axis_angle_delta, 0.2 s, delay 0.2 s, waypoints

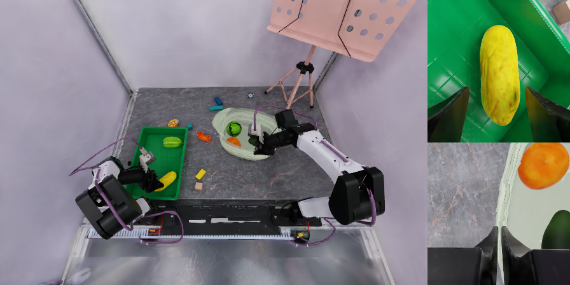R 254 -142 126, 8 73 -68, 99 -13 -2, 4. L 149 292 56, 34 -69 -64, -70 -64 32, 64. Camera -111 13 855, 49 3 -87, 1 -100 -3

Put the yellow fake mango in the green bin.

right position: 0.0 0.0 0.0; rotation: 0.22 -0.71 0.67 0.4; gripper: 0.0
left position: -0.9 -0.4 -0.8; rotation: 0.24 0.84 -0.49 1.6
